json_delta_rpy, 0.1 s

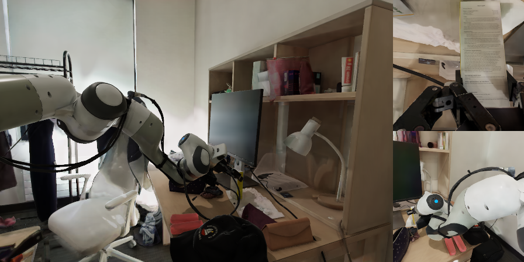R 900 158 100, 80 -9 -59, 8 100 -3, 52. Camera 243 -501 432, 54 83 -12, 84 -54 1

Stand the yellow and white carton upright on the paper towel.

{"arm": {"grip": 0.21}}
